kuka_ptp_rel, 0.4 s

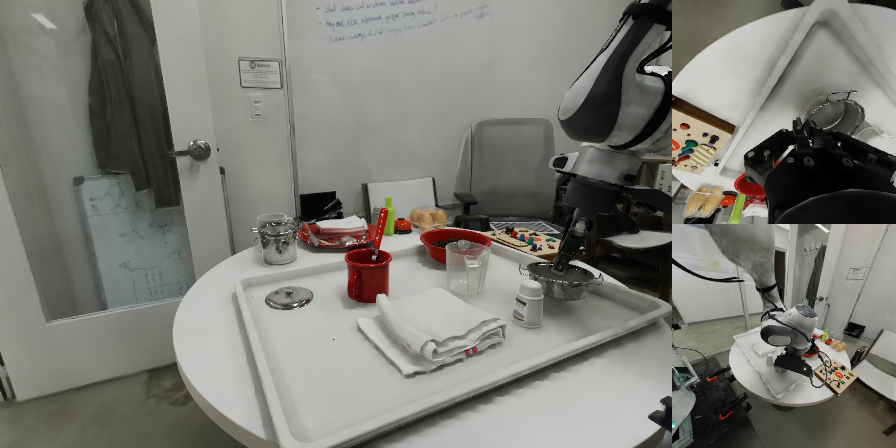R joints -54 22 30 -143 14 164 -68, 449 -157 62, 15 20 -97, -48 87 11, 8. Camera 127 481 319, 85 -45 -26, -47 -88 -3

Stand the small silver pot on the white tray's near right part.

PTP_REL {A1 0.58, A2 1.91, A3 -0.73, A4 -0.35, A5 -0.78, A6 2.16, A7 -0.60}
GRIP(0.3)
